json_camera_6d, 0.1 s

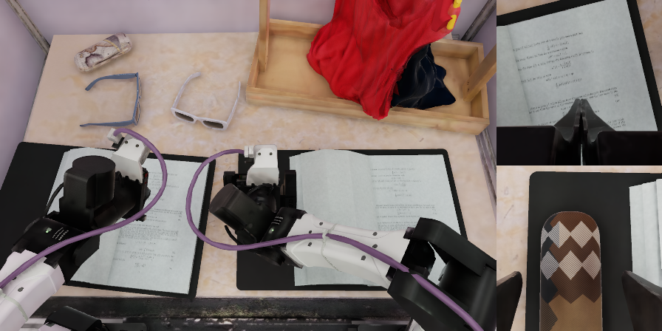R 27 54 823, 3 -51 86, 100 -1 -4, 87. L -204 51 772, 27 -37 89, 94 30 -17, 0. Camera 841, -3 -41 -91
{"right": {"position": [0.027, 0.054, 0.823], "rotation": [-0.033, -0.860, -0.510, 0.999, -0.012, -0.043], "gripper": 0.087}, "left": {"position": [-0.204, 0.051, 0.772], "rotation": [0.203, -0.879, -0.432, 0.940, 0.299, -0.166], "gripper": 0.000}}

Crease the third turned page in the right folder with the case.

{"right": {"position": [0.024, 0.071, 0.833], "rotation": [-0.039, -0.857, -0.513, 0.999, -0.027, -0.032], "gripper": 0.087}, "left": {"position": [-0.204, 0.051, 0.772], "rotation": [0.203, -0.879, -0.432, 0.940, 0.299, -0.166], "gripper": 0.000}}
